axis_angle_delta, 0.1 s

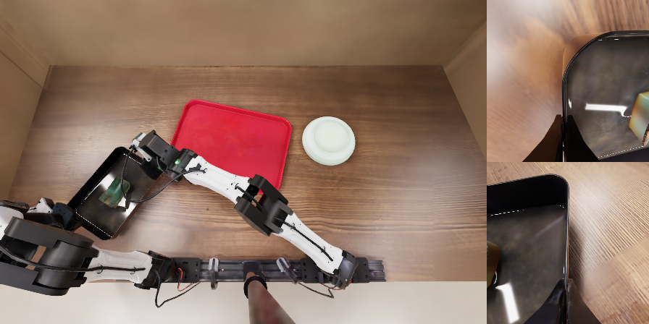R 332 345 51, 25 70 -67, 83 -51 -22, 3. L 132 519 57, 15 -15 -98, 84 -49 21, 3. Camera 29 20 866, 35 0 -94, 0 -100 0

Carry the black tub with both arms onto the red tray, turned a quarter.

right position: 0.6 0.2 5.8; rotation: 0.95 -0.25 -0.20 2.7; gripper: 0.0
left position: 0.8 0.6 4.1; rotation: 0.46 -0.79 -0.40 2.9; gripper: 0.0
